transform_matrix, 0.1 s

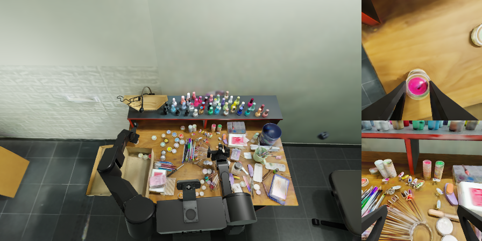R 447 -225 124, 93 1 -37, 1 -100 -1, 99. L 585 347 49, 25 -11 -96, -41 -91 0, 33. Camera -109 28 1403, 52 -2 -85, -6 -100 -2
right matrix: 0.366 0.008 0.931 0.447 -0.002 -1.000 0.010 -0.225 0.931 -0.006 -0.366 0.124; gripper: 0.099
left matrix: 0.875 -0.413 0.253 0.585 -0.398 -0.911 -0.111 0.347 0.277 -0.004 -0.961 0.049; gripper: 0.033

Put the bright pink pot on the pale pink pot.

left matrix: 0.873 -0.421 0.247 0.584 -0.409 -0.907 -0.104 0.348 0.267 -0.010 -0.964 0.048; gripper: 0.020
